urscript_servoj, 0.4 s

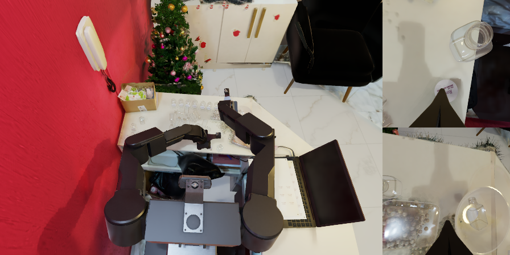R joints -72 12 102 -45 -85 -40 47, 661 -195 72, 43 -28 -86, -4 -95 30, 0. L joints 57 -9 -85 62 52 -29 -46, 456 -76 15, 3 -43 -90, -100 -8 0, 0. Camera -93 6 1211, 48 1 -88, 4 -100 1
servoj([-1.2494, 0.2155, 1.7757, -0.7791, -1.4819, -0.6984, 0.8192]) # right
rq_move(255) # right
servoj([0.9962, -0.1607, -1.4837, 1.0749, 0.9142, -0.5128, -0.8087]) # left
rq_move(255) # left

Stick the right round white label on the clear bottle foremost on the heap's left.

servoj([-1.2496, 0.2120, 1.7780, -0.7801, -1.4801, -0.6997, 0.8202]) # right
servoj([1.0434, -0.1572, -1.4771, 1.1285, 1.0000, -0.4248, -1.0621]) # left
rq_move(153) # left
